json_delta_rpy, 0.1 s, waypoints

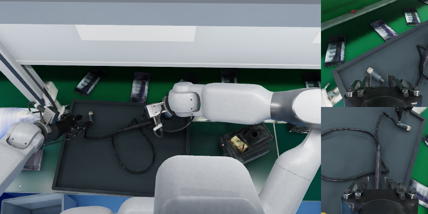R 396 113 103, 8 46 -88, 90 35 27, 37. L 412 339 91, 53 -38 -76, -58 -81 0, 35. Camera -10 25 1110, 43 3 -90, 3 -100 -2

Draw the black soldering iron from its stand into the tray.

{"right": {"position": {"x": -28.9, "y": -40.8, "z": 40.0}, "rotation": {"roll": 0.0, "pitch": -0.6, "yaw": 0.1}}, "left": {"position": {"x": -25.5, "y": 19.3, "z": 40.0}, "rotation": {"roll": 0.1, "pitch": -0.1, "yaw": 0.0}, "grip": 0.42}}
